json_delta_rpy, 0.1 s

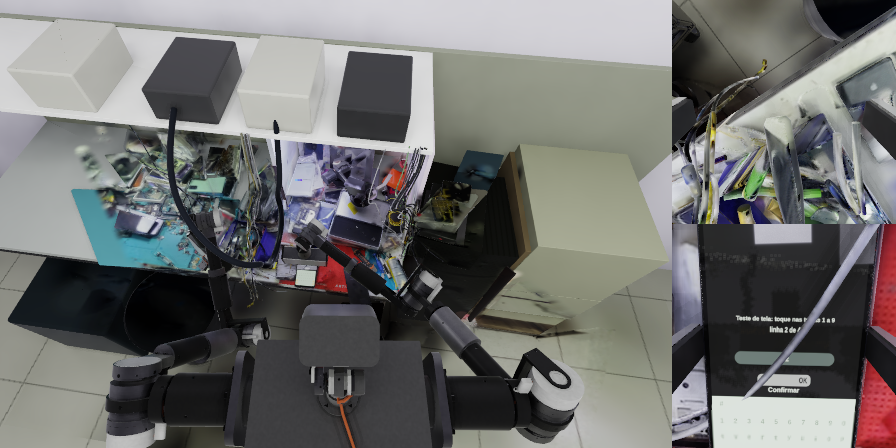R 511 118 25, 25 3 -97, -5 -100 -4, 75. L 464 423 76, -2 0 -100, 66 75 -1, 82. Camera -85 6 1244, 53 0 -84, 1 -100 0

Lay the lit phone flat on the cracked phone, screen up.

{"right": {"grip": 0.82}}
